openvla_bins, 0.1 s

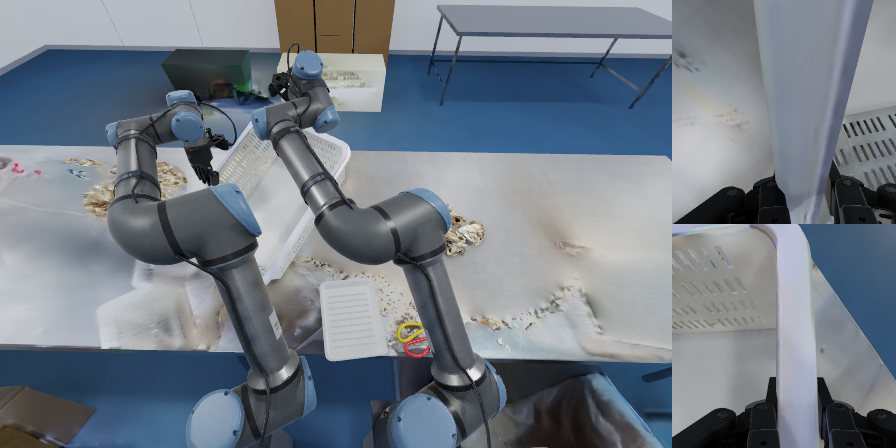R -153 -351 1026, -28 17 95, 56 -77 31, 25. L -438 -119 1017, 2 78 62, 77 39 -51, 25. Camera 923, 1 -65 -76

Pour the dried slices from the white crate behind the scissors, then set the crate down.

128 131 132 126 127 129 0 126 129 128 126 127 130 1
